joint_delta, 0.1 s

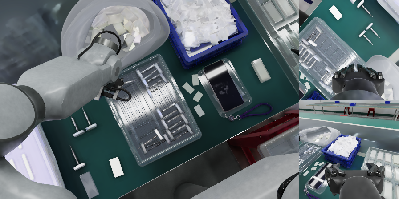R joints 83 -73 -86 115 5 -29 -79, 300 -449 216, 75 34 -57, 41 -91 0, 89. L joints 131 78 -61 -94 50 -36 10, 445 93 104, 0 0 -100, 72 70 0, 14. Camera 170 102 1144, 18 -9 -98, -46 -89 0

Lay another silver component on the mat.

L512515498515551495467501
